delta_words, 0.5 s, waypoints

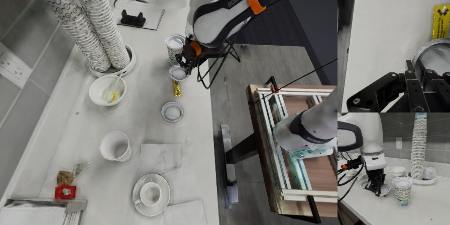R 82 531 469, -8 99 -10, -98 -10 -15, 10. Camera 584, -1 89 45, 100 1 0

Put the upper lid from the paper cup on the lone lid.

R left 31 up 45 near 152 tipaway 8 ccw 22 tipright 9 close 10
